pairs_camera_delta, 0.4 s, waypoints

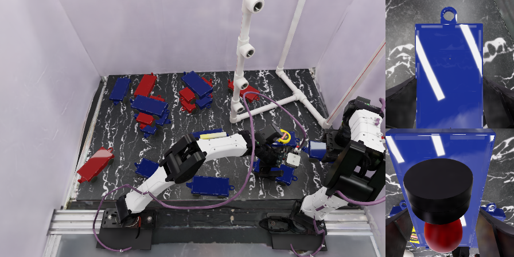R 501 89 886, 21 57 79, -25 81 -52, 71. L 335 170 941, 73 59 35, -41 78 -46, 71. Camera 939, -5 -53 -84

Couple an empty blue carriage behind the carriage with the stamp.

R: position x=+4 y=-18 z=-11 rotation rx=-1.0 ry=-14.1 rz=-22.6 grip=-13 | L: position x=+1 y=-15 z=-22 rotation rx=-0.1 ry=-0.1 rz=+0.2 grip=-13
